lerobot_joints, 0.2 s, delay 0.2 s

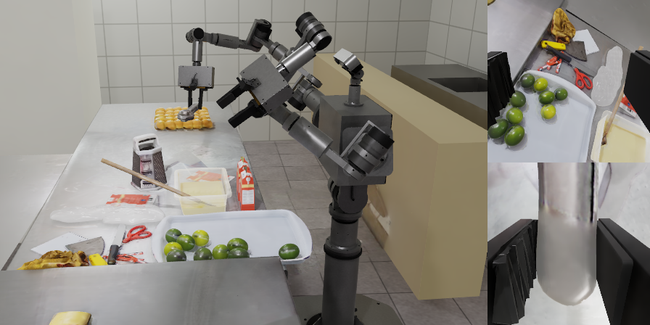R joints 40 30 -28 -56 132 93 -54, 484 -408 229, 8 28 -96, 96 -29 -1, 32. L joints -39 93 -115 -95 71 147 18, 409 428 420, 80 1 -60, 30 -87 39, 72. Camera 514 1774 774, -10 -93 -34, -99 11 0
{"right_j1.pos": 40.1, "right_j2.pos": 29.8, "right_j3.pos": -27.9, "right_j4.pos": -56.2, "right_j5.pos": 132.4, "right_j6.pos": 93.2, "right_j7.pos": -54.4, "right_grip.pos": 45, "left_j1.pos": -39.3, "left_j2.pos": 93.3, "left_j3.pos": -114.8, "left_j4.pos": -95.4, "left_j5.pos": 71.2, "left_j6.pos": 146.8, "left_j7.pos": 17.6, "left_grip.pos": 100}

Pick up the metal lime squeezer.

{"right_j1.pos": 39.1, "right_j2.pos": 31.0, "right_j3.pos": -26.2, "right_j4.pos": -55.5, "right_j5.pos": 132.6, "right_j6.pos": 92.9, "right_j7.pos": -53.0, "right_grip.pos": 0, "left_j1.pos": -39.6, "left_j2.pos": 93.4, "left_j3.pos": -114.8, "left_j4.pos": -95.1, "left_j5.pos": 71.2, "left_j6.pos": 146.7, "left_j7.pos": 17.4, "left_grip.pos": 100}
